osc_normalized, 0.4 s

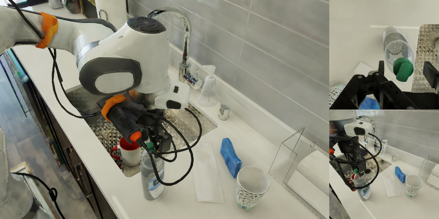R 354 -174 218, 0 0 -100, 6 100 0, 62. Camera 79 -567 798, 46 57 -68, 78 -63 0

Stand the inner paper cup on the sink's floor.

[0.037, -0.043, 0.267, 0.004, 0.001, 0.001, -0.19]
